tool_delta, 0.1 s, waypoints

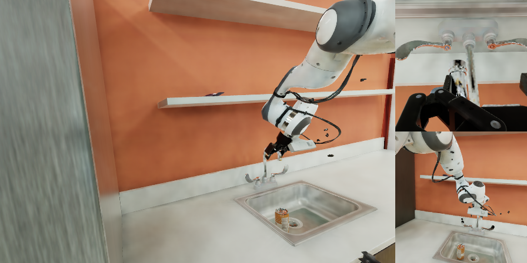R 374 289 960, -23 82 52, -92 -1 -40, 87. Camera 591, -1 13 99, 100 6 0

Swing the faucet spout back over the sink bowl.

R502530504511507516499
